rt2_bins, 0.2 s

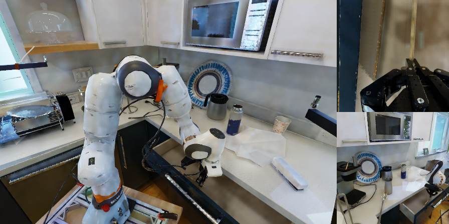R 261 -365 -102, 0 10 -99, 95 -32 -3, 6. Camera -317 -402 626, 82 32 -47, 36 -93 0

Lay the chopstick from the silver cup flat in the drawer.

0 128 128 118 128 128 128 255
